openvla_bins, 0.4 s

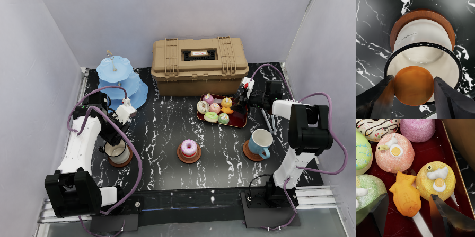R 265 -72 1033, -80 -16 57, 45 -79 42, 41. L -254 80 884, 20 27 94, 75 58 -33, 39. Camera 934, -2 -52 -86

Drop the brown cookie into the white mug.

128 128 132 128 127 126 120 125 130 129 127 127 128 75
